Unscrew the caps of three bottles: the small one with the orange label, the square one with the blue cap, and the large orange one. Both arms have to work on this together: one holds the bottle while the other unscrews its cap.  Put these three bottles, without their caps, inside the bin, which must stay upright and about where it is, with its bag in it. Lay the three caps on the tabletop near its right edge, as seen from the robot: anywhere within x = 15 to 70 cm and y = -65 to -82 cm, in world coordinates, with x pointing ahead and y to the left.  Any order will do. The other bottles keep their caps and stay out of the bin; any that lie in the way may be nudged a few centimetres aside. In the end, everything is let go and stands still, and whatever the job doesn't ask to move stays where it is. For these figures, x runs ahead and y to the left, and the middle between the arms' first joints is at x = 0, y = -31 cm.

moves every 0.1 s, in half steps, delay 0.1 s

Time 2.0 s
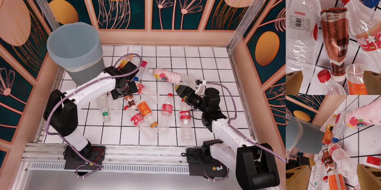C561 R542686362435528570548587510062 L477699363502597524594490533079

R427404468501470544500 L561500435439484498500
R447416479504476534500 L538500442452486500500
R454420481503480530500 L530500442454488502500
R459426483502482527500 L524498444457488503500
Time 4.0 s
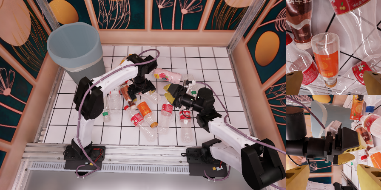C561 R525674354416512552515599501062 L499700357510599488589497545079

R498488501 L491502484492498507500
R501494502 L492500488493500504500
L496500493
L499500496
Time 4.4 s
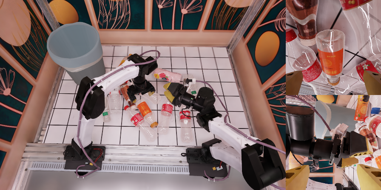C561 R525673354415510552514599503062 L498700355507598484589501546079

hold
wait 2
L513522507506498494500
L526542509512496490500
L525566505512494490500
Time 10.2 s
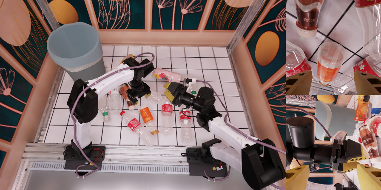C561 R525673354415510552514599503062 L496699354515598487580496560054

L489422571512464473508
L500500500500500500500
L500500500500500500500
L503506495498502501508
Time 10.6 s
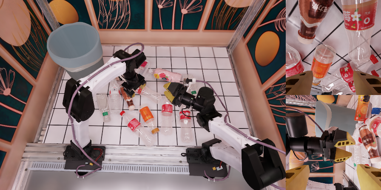C561 R525673354415510552514599503061 L493694361521598492571491569052

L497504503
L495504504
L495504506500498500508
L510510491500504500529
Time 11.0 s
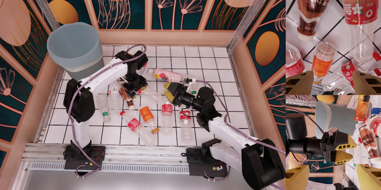C561 R525673354415510552514599503061 L494694359520598491573491568050

L523518478502510499529
L534530460501520502516
L545536450501526502500
L550546459502534499500
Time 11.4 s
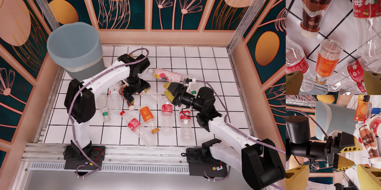C561 R525673354415510552514599503061 L495697354517598487576495565079

L548558472502536499500
L539578486502532499500
L536590493502526499500
L525574500503518497500
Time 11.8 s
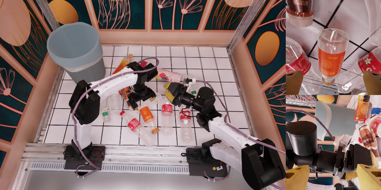C561 R525673354415510552514599503061 L500704347513598483586498552079

L526564509505512494500
L524556511506508492500
L524558509506506494500
L521552506505504494500
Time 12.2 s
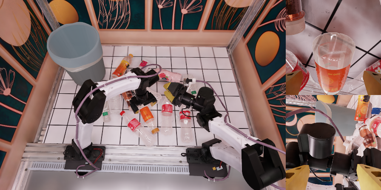C561 R525673354415510552514599503061 L501713345511598481588499547079

L518542505503504497500
L512536505
L509534501500502500500
L505536496
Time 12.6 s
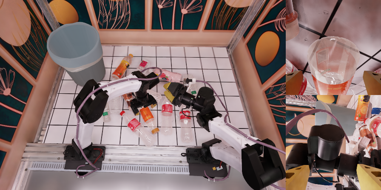C561 R525673354415510552514599503061 L501716344511598481588499547079

L505534496499502503500
L503534495
L503532497499502503500
L504530499
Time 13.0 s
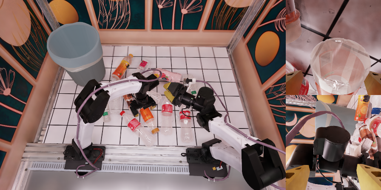C561 R525673354415510552514599503061 L500718343509597480589501546079

L508526504
L509522503
L509522503
L509520503
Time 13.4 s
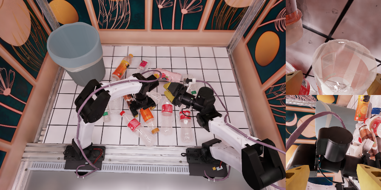C561 R525673354415510552514599503061 L500719343509597479589502546079

L509520503
L508518504
L505512503
L501506504
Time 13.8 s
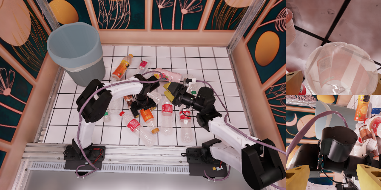C561 R525673354415510552514599503061 L501721343509597479589502546079

hold
hold
hold
hold
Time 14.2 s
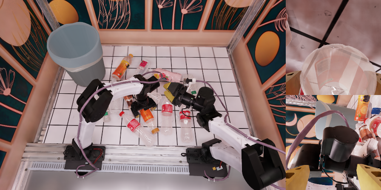C561 R525673354415510552514599503061 L502722343509597480589501546079

L498500501500500500475
L498500501500500500475
L498500501500500500486
hold
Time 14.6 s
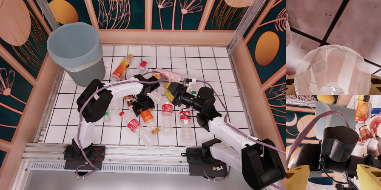C561 R525673354415510552514599503061 L501722343509597480589501546057

hold
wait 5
L494462500500500500495
L485426500500500500508
L480390508503494495500
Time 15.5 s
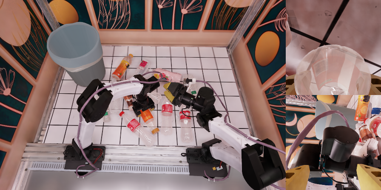C561 R525673354415510552514599503061 L501722343509597479589502546056

L479356519508486487500
L479346540516474476500
L478352551518466471500
L479378559518462469500
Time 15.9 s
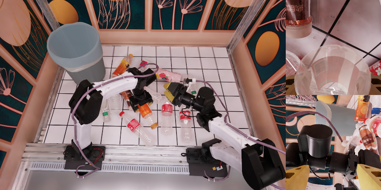C561 R525673354415510552514599503061 L498708347515598485586495550056

L480396563517462467500
L487406567518462463500
L495406571520464458500
L499406571522464455500
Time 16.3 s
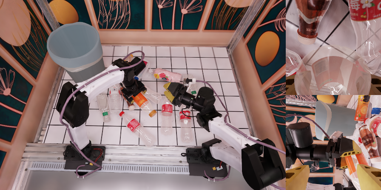C561 R525673354415510552514599503061 L492696358528596498573480565056

L500410573522464455500
L500412573522466455500
L502410573524468455500
L504412566524472457500
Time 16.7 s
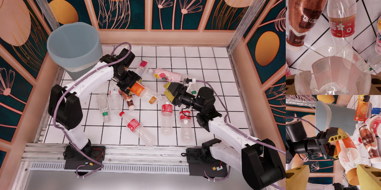C561 R525673354415510552514599503061 L489690368538592510560467573056

L507412561523474459500
L511422543519482467500
L515434527517490474500
L517442514514496477500
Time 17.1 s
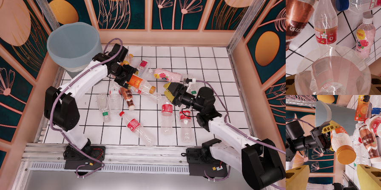C561 R525673354415510552514599503061 L487686375545587521547457577056

L516444510512498479500
L515444508510498480500
L514444510511498482500
L511448509512498484500
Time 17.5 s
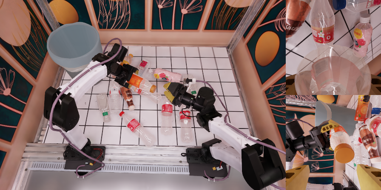C561 R525673354415510552514599503061 L488684375547585521546455577056

L509462508509498489500
L507478508506498494500
L504492507
L502498506
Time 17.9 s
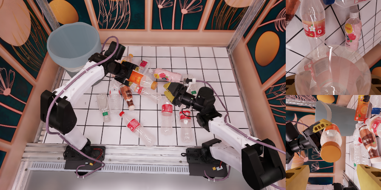C561 R525673354415510552514599503061 L489679376552581526542450576056

L501498504
hold
hold
hold
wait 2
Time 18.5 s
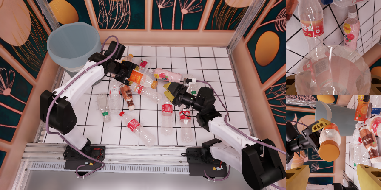C561 R525673354415510552514599503061 L489678376553581526541449575056

L500506500
L500506500
L500506500
L500506500
L500506500
L500504500
L500504500
L500504500
R490486514507506502513 L500504500
R479470527511512503513 L500504500
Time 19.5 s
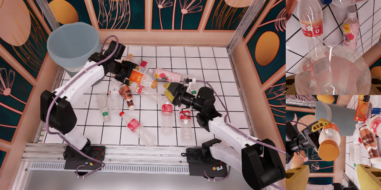C561 R525673354415510552514599503064 L489678377553581526541449575056

R467468534512510505508 L498504501
R465468536512508505500 L498504501
R470474532510508505500 L500504500
R482480522508506504500
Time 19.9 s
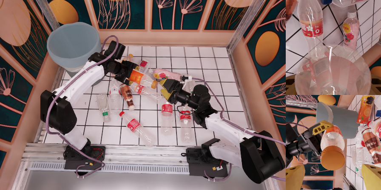C561 R520671358417510554514599504074 L489678377553581526541449575056

R483484514506502505500
R486488509503500503500 L498504501
R481494506503498501500
R480496504501496502500
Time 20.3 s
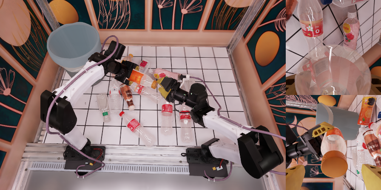C561 R517671359417510555514599504074 L489678377553581526541449575056

R480500504501496502500
R480502504498496501500
R482498503
R487492504
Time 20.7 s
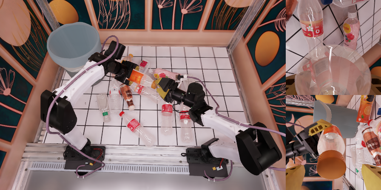C561 R515672359416511553515599503074 L489678377553581526541449575056

R493494504
R495496504
R495496504
R494496502
R494496502
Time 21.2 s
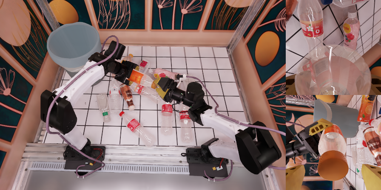C561 R514672359415512552515599503074 L489678377553581526541449575056

R496494501
R499492503
R501492502
R501494502
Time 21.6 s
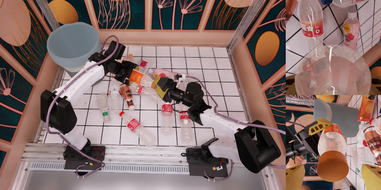C561 R514672360415511552515599503074 L489678377552581526541449575056

hold
hold
hold
hold
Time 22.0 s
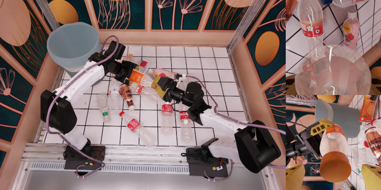C561 R514671360415510552514599504074 L489678377552581526541449575056

R500502500500500500460
R500502500500500500460
R500502500500500500460
R500500500500500500462
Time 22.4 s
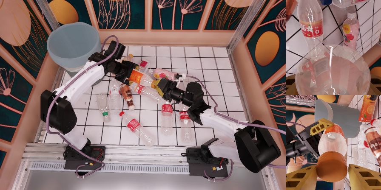C561 R514672360415510552514599504039 L489678377552581527541449575057

R500500500500500500462
R500500500500500500463
R500500500530496482490
R500500500558494465490
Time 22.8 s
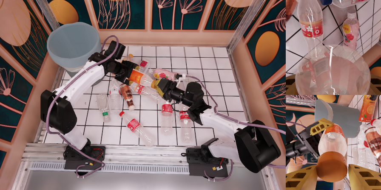C561 R514672360415510552515599504039 L489678377552581527541449575057

R500500500595492441490
R500500500618490427490
R500500500634488418490
R500500500641488414490
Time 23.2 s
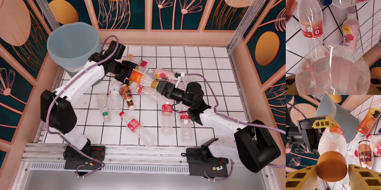C561 R514671360416510552536584541039 L489678377552581527541449575057

R502500499644488411490
R502500499646488410490
R502500499646488410490
R502500499646488410490
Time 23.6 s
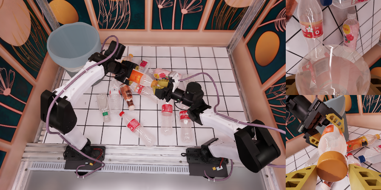C561 R514671360416510553554511583039 L489678377552581527541449575057

R502500499646488410490
R502498499646488410490
R501500497646488410490 L503500495
R501500497646488410490 L506500494
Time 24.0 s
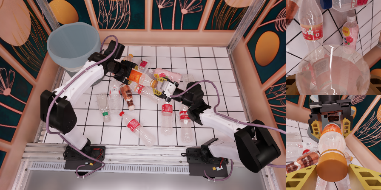C561 R513671360416509554541445573039 L488678378551581528540449576057

R501500497607490433490 L506500494
R501500497568494458490 L506500494
R501500497535496478490 L506500494
R501500497519498488490 L506500494
